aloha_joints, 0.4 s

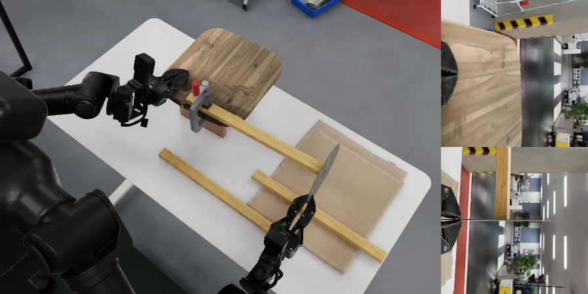R joints 12 -45 13 -78 -45 -36 4, 502 -433 161, 100 10 2, 10 -100 2, 2. L joints -29 30 -49 -109 54 22 57, 592 80 210, 94 -1 -33, -1 -100 0, 0. Camera -68 -611 1270, 41 35 -84, 64 -77 -1
[-0.511, 0.519, -0.857, -1.902, 0.934, 0.388, 0.986, 0.00, 0.208, -0.786, 0.230, -1.363, -0.789, -0.636, 0.074, 0.02]

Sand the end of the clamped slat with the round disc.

[-0.510, 0.520, -0.858, -1.903, 0.941, 0.395, 0.986, 0.00, 0.327, -0.915, 0.163, -1.565, -0.844, -0.576, -0.014, 0.00]
